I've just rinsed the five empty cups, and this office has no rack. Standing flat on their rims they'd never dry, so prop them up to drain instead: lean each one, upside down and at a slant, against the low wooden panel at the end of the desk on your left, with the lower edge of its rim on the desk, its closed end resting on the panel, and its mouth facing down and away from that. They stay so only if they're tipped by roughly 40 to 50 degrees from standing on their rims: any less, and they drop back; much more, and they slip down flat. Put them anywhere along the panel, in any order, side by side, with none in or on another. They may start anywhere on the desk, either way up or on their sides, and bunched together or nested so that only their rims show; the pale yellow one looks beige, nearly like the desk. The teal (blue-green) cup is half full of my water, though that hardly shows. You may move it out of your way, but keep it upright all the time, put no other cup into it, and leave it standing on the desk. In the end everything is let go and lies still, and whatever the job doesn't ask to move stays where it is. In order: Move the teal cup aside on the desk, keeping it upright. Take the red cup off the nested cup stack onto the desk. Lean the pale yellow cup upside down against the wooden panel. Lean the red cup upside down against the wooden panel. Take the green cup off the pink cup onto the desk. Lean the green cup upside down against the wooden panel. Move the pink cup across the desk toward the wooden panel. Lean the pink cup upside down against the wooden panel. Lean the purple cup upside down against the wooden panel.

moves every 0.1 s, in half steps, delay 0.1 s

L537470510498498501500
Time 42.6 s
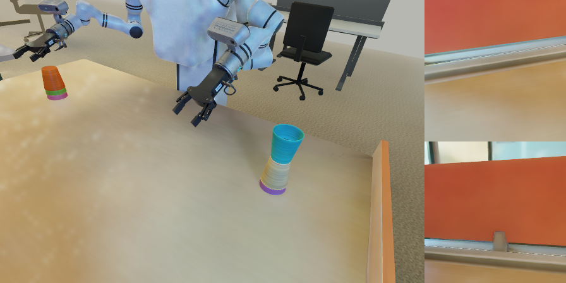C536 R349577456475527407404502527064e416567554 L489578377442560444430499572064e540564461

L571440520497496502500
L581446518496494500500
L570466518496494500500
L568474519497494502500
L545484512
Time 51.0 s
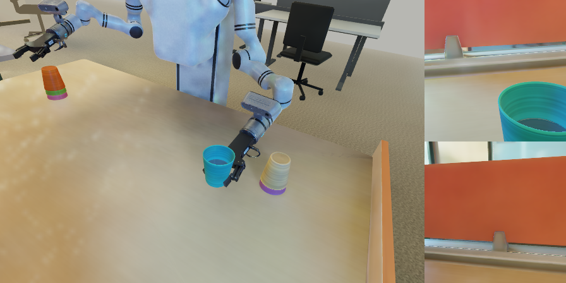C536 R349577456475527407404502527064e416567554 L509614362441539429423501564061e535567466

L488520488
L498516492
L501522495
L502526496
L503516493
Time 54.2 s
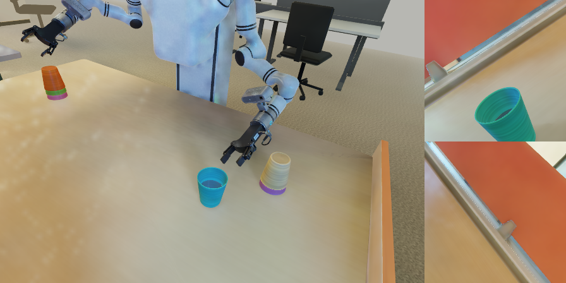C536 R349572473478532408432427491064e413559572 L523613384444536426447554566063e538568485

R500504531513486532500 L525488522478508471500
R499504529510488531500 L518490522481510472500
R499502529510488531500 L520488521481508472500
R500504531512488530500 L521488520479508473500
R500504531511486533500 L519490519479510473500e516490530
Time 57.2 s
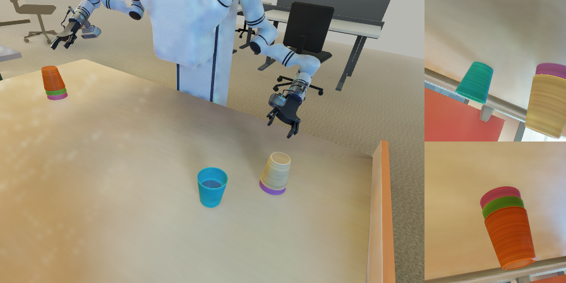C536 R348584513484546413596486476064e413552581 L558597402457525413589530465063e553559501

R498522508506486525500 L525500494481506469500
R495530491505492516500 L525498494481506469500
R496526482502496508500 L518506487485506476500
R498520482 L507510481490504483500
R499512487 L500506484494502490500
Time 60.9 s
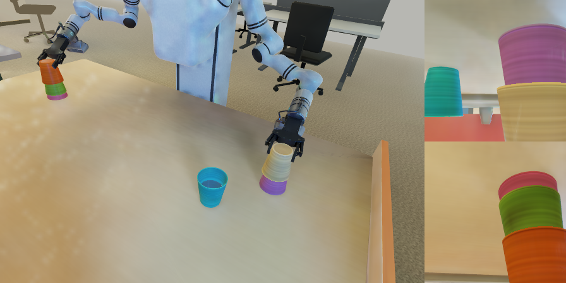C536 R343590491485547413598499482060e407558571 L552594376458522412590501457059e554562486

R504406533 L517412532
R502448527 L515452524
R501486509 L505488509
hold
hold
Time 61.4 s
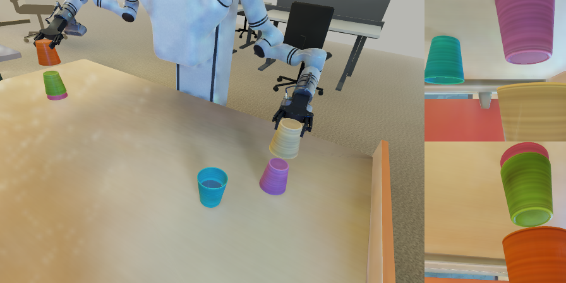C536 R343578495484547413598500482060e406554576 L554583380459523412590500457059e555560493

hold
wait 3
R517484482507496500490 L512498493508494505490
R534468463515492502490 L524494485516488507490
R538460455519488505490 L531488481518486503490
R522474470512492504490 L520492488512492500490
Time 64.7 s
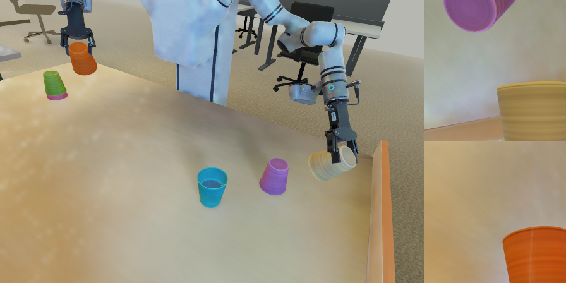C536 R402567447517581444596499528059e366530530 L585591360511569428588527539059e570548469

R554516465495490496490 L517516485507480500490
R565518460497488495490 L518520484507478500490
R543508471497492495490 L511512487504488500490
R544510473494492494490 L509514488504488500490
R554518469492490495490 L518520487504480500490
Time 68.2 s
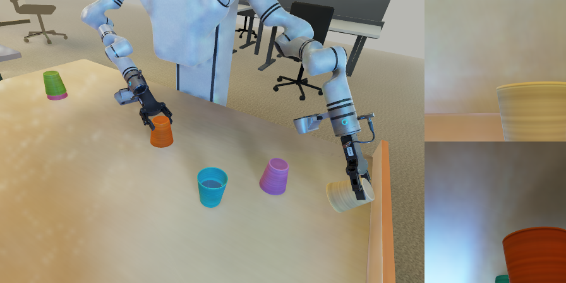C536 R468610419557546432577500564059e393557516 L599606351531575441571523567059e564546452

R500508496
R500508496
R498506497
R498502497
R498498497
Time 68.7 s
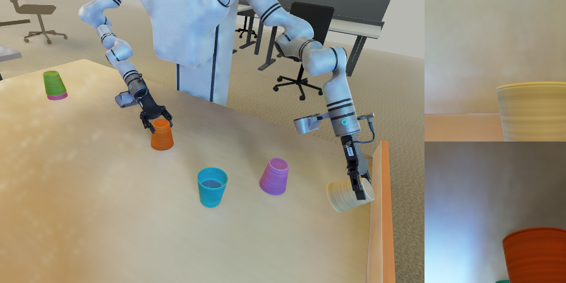C536 R468613418557546432577500564059e392555514 L599607352531575442570523567059e564546451

hold
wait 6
L510508494502500503490
L517516490504500507490
L516512488501498506490
L511506487500500504490
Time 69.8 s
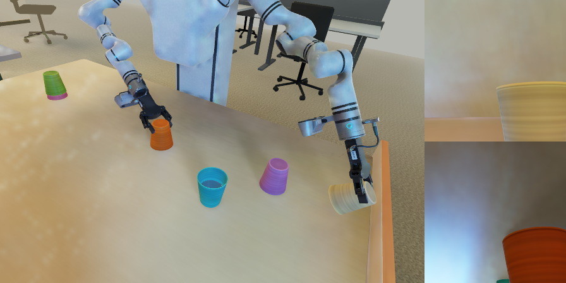C536 R468612418557546432577500564059e392555514 L602609351529577443569524568059e564544449

L505506492
L505504492
L505506492
L506508494
L503504493
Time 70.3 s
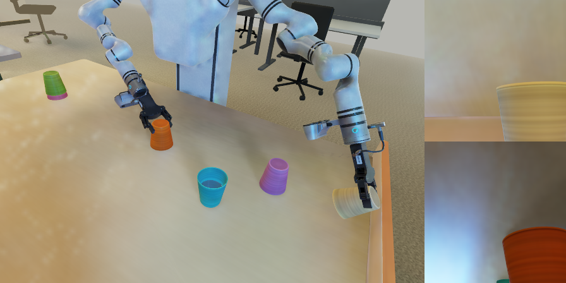C536 R468612418557546432577500564059e392555514 L604611350529578444570524568059e564542446

L501504495
L503506493
L500504496
L498500497
hold
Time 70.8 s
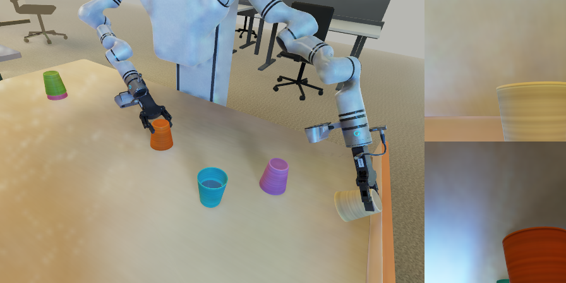C536 R468612418557546432577500564059e392555514 L605612349529577444570524568059e563541444

hold
R500500500500500500514 L497500499501500502514
R500500500500500500506 L497500499501500502506
hold
hold
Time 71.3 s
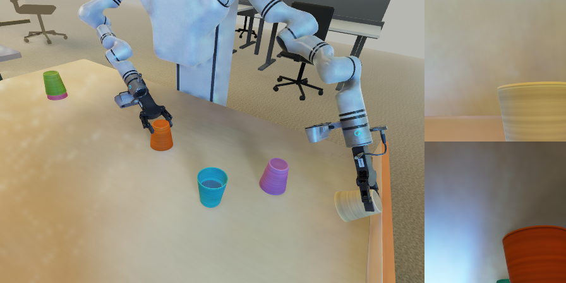C536 R468612418557546432577500564064e391555515 L605612349528578444569524568063e563540444

hold
hold
R488490514 L503490501
R474480530 L505480501
R445464545497506499500 L506456510
R423452554497510499500 L505440523
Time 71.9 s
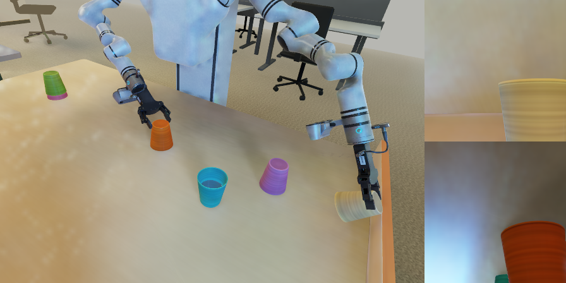C536 R465608422557545431577500564064e389555521 L604609349527578444570525568063e564540445

R409446551495514499500 L480430536496510498500
R405446544493516500500 L454430547493520500500
R406442541493518500500 L433444559494524501500
R406440541492518498500 L430446562493526500500
R420454537493514500500e461446563 L435458551493526500500
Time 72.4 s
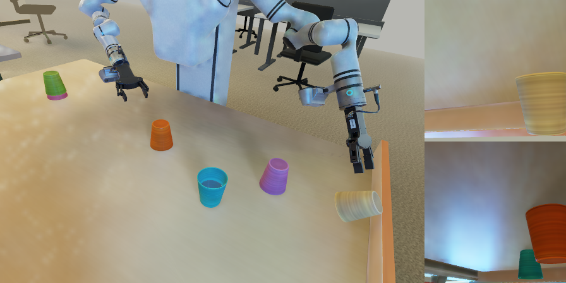C536 R443592433549538422584503554064e380551544 L593590357518574435579528554063e572543461

R432464530496512500500 L449474543493522500500
R442462528496510500500 L448478538494520501500
R461476517497508499500 L467486527497512502500
R459476518497508499500 L472492524496514500500
R451466523495510499500 L460494527493520500500
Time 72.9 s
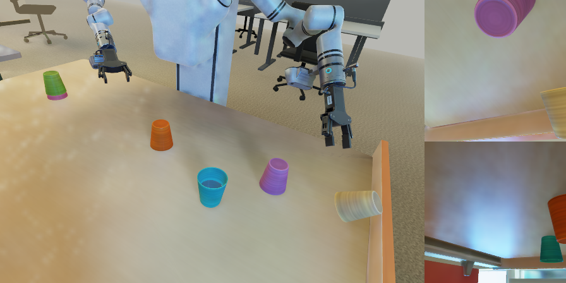C536 R428581440542534416589505546064e373538556 L579582367504569428589531535063e574544475

R441460526495510499500 L453496531492522502500
R460476519497506499500e480446512 L471498522495514503500
R458478519496508500500 L475504520494512501500
R451472527493512500500 L464506522493518500500
R441472534495514499500 L458512528492522502500
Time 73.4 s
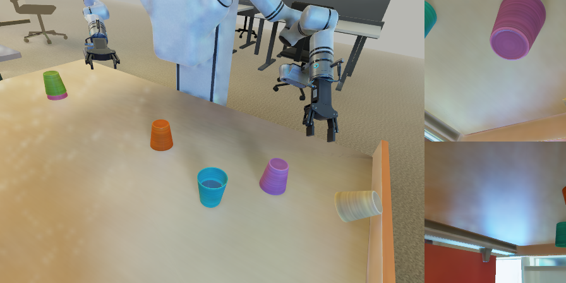C536 R416573446534528410593505537064e368525562 L569582372491564424593533516063e573546484

R461482524497508499500e495456515 L474508518495514503500
R461496528496510500500 L475510520497512502500
R452498541493516497500 L464510522493520500500
R441504550494520494500 L458514528492522502500
R461502533497512495500 L474510518496512505500
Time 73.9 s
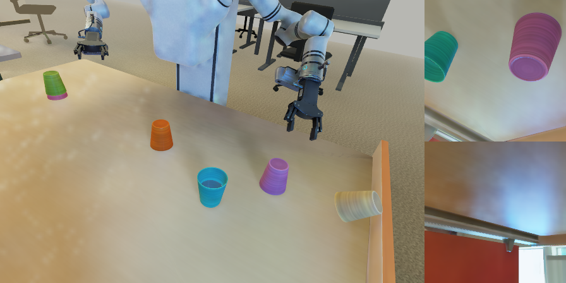C536 R404570455524522405597504525064e370517569 L559584377477559423595532496063e571547491

R467510534498512497500 L474510518498512504500
R459514544495516496500 L464510522493520500500
R452526555497520495500 L460514527492520502500
R470514535497514495500e523510530 L472510519498512504500
R472514536500514496500e525506529 L472510519498514504500
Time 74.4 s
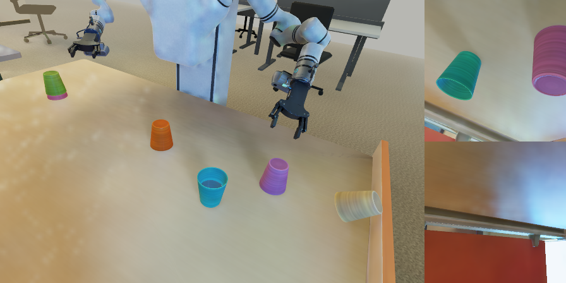C536 R394574465512519403599501512064e374516576 L551586382465555424592533481063e568550495

R462516545500518496500 L465510524493520500500
R453524554503520493500 L460512527492520502500
R471516537502512496500 L473508517495514503500
R471514537503512498500 L473508517498514504500
R460516546507516496500 L464508522494520501500
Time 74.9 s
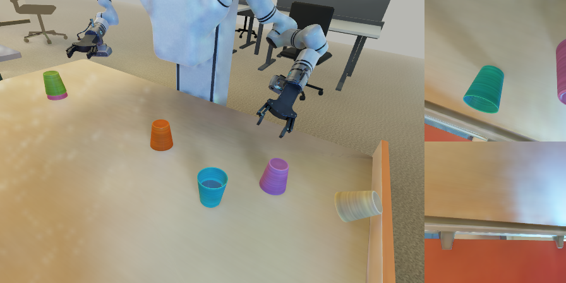C536 R385577474500520402600498500064e379516581 L544588387454551427588531465063e566551496

R452522555510520494500 L458508523492522502500
R467514539505514497500e520488521 L472506515495514503500
R467514539508514498500e522488521 L472504515495514503500
R461516547510518497500 L464508522494520501500
R455522558511520495500 L458508523494522501500
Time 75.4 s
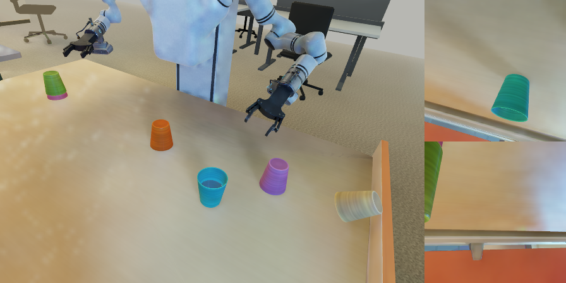C536 R374582486486527405599495484064e383512586 L535590392440546434580528447063e564553495

R470514539508514498500 L472506515497514502500
R470512539509514499500 L470506516495516503500
R463514551512518497500 L462508523491522501500
R457520559514522496500 L455508525492524502500
R474512537509514499500 L472506515497514502500
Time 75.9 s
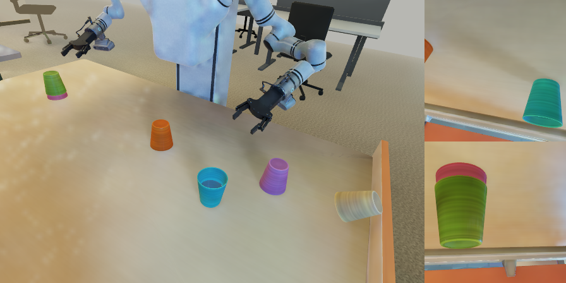C536 R364585498472536411595495468064e387506590 L526591398429541443569524431063e564554492

R475512539509514499500 L470506516496516500500
R466514551513520499500 L461508524493522500500
R464520560515522498500e529480517 L456508524494524501500
R465526542512520497500e524500516 L449510528489530502500
R466536528511518498500 L441512534487536501500
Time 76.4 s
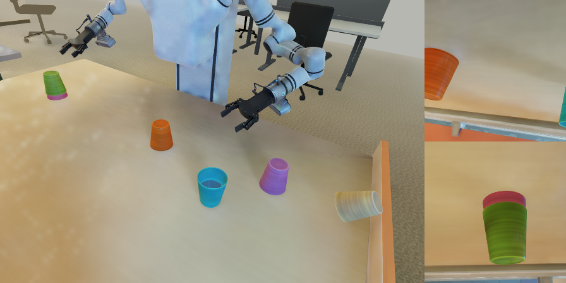C536 R357589508460544420589499455064e390503592 L518593403420538454556520420063e563556488

R477532505505510497500 L436512537489536502500
R488526488 L437512536489536502500
R492516484 L439514537488538500500
R494512487 L440514536488538500500
R499506494 L440514536487538501500
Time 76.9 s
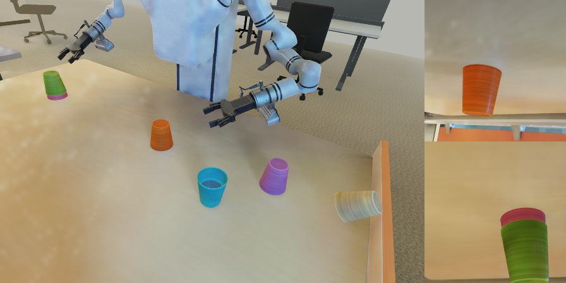C536 R352595509456547424586500450064e391507593 L501597413408533481523508403063e561557478

L445512533488534500500
L464506522493522500500
L473510514496514500500
L472518512497512499500
L471516510497510499500
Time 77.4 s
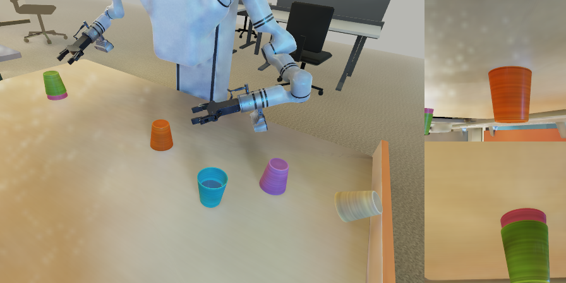C536 R352595508456547424586500450064e391508593 L491600418405532497503501400063e558558470

L477512509497508499500
L482512504
L485512502
L488512503
L489510502
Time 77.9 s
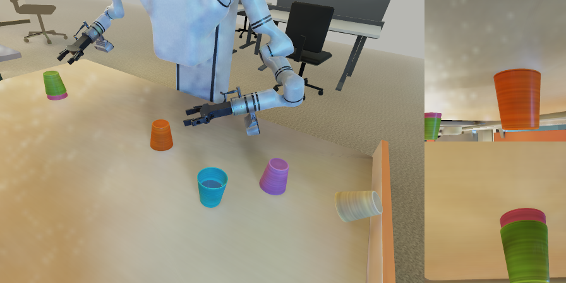C536 R352595508456547424586500450064e391508593 L487602419405532500500499400063e556560468

L487510501
L487510501
L492510502
L497506502
L497504502
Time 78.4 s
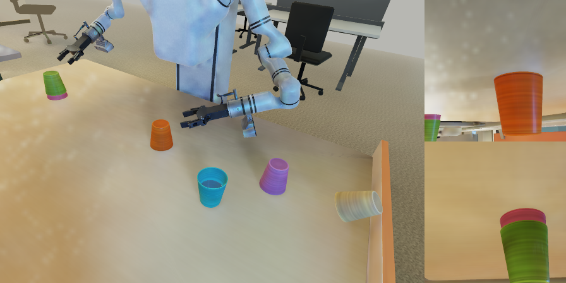C536 R352595508456547424586500450064e391509592 L485604419405532500500499400063e554561468

hold
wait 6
R488518480 L474512500
R476536456 L446526500
R476530454 L447522502
R479526454 L450520502
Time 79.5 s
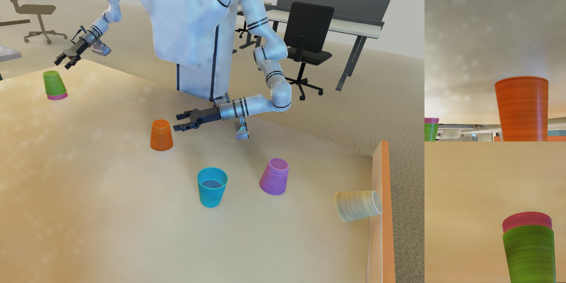C536 R348601502456548424586500450064e389515590 L477608420405532500500500400063e550562468

R475532452 L446522500
R477526451 L445520503
R480522456 L452516501
R484514470 L468512501
R490508480 L479506501
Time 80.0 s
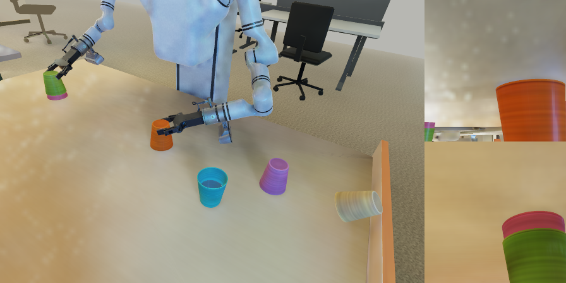C536 R343607493456548424586500450064e387525586 L465612420405532500500500400063e544565468

R495504491498500501488e506512499 L493504500502500499487
R500500496498500501488e507508503 L498502501502500499487
R502500499500500500492 L502500499500500500492
R500502500502500499493 L502500499500500500492
R500502500500500500493 L502500499500500500492
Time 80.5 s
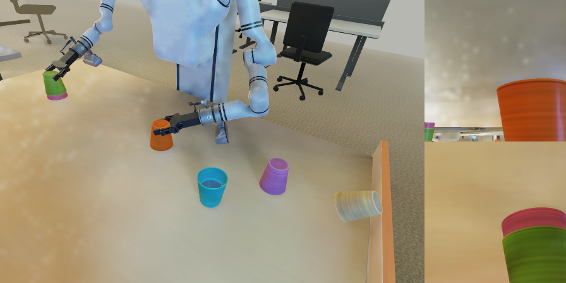C536 R342607491455547424586500449059e387526586 L464613420405533501499500400059e544565467

hold
R501484502 L519486500
R500466500 L535472500
R497430502 L559456497
R498406504 L572446498e557478512
